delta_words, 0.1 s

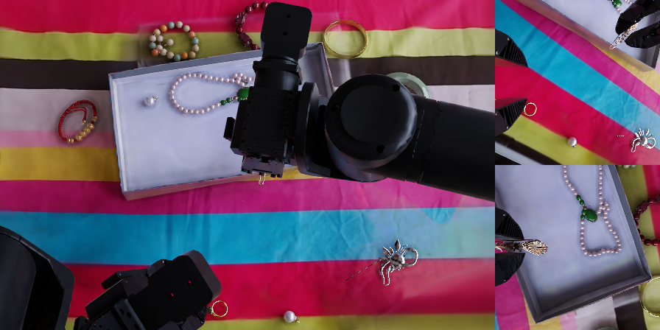R 21 783 299, 0 98 20, 99 3 -17, 14. L -79 776 123, 33 85 40, 55 17 -82, 35. Camera 851, -1 94 34, 100 1 0

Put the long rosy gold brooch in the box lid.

R right 7 up 1 away 8 cw 10 close 14 L right 7 up 1 away 2 tipnear 7 cw 9 tipleft 11 close 1
